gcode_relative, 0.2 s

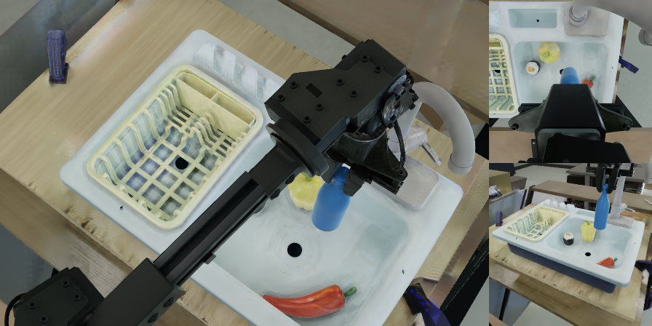R 364 -67 187, -1 0 -100, 2 -100 0, 14. Camera 113 -144 710, 35 27 -90, 61 -80 0

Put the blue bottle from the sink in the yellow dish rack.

G91 G1 X0.0 Y0.0 Z0.0 A0.0 B0.0 C0.0 S0.0
